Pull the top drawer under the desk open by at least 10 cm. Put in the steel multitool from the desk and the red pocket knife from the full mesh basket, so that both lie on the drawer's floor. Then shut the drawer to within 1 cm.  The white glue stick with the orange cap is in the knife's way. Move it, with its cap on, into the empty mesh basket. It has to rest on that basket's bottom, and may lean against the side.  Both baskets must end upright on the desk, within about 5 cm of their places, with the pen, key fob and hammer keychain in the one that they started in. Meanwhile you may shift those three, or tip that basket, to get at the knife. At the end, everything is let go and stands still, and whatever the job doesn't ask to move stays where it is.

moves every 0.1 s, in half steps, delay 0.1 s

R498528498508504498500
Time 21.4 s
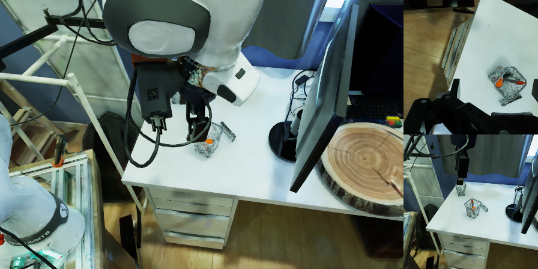C551 R493600340480596518480478595088e394505299

R496558494516506499500
R494584492524508497500
R494598490528510497500
R494602490530510497500
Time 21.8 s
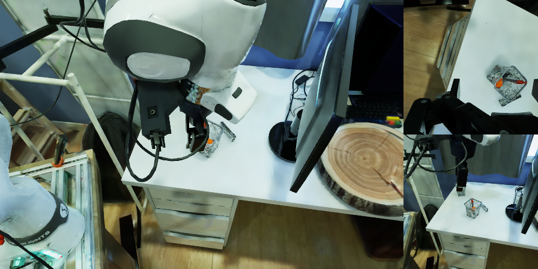C551 R493608340481595525483472594088e395505298

R494600490530510495500
R494600492530510495500
R494598492530510495500
R498572496520508495500
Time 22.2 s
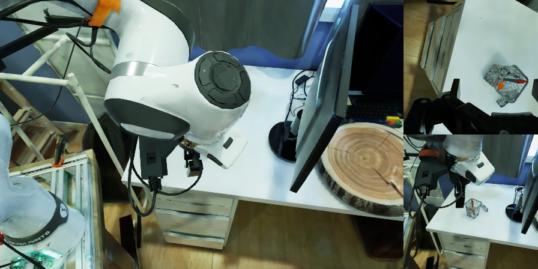C551 R492623338483590540488458590088e399505298

R500572496520508495500
R502576498522508495500
R500588496526510493500
R500572492518506495500
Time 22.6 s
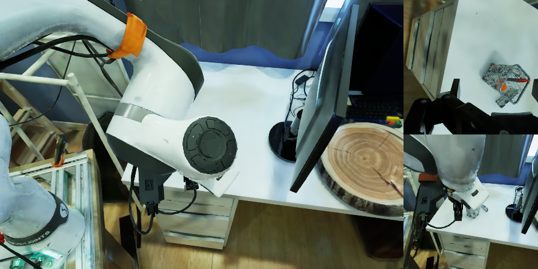C551 R491633337486585551491448585088e406504299

R500578490518506495500
R502580492520508495500
R504592492522510495500
R503576488516506497500
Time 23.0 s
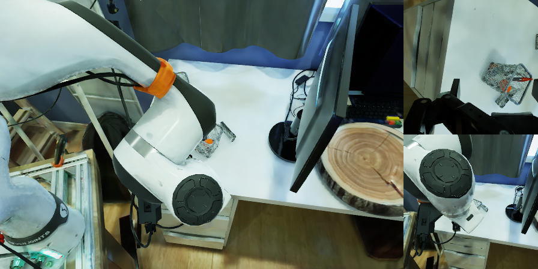C551 R490644337489578561494438578088e417505301

R503582486516506497500
R506582490520506497500
R508588492526508495500
R510570491520506497500
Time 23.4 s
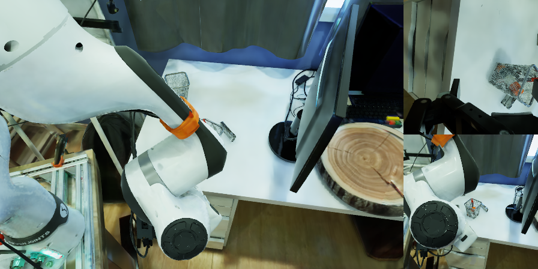C551 R488656335493573568497432573088e430509306

R513578487522506497500
R515580489524508497500
R515590489528510495500
R513574489522508495500
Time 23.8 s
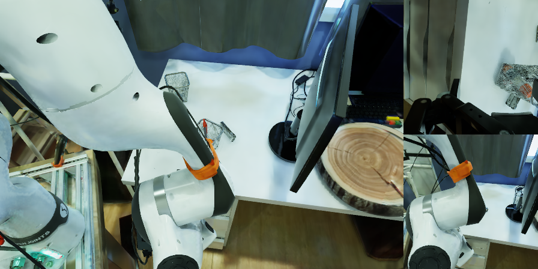C551 R488667334496566575499425566088e445516309

R510582491524508495500
R512584493526508495500
R512592495530510495500
R512576495524508495500
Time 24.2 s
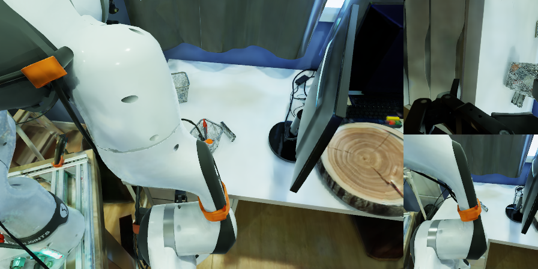C551 R487678332500557582501418557088e460528309

R510582493524508495500
R512586493526510495500
R514592493530512493500
R514574495524510495500
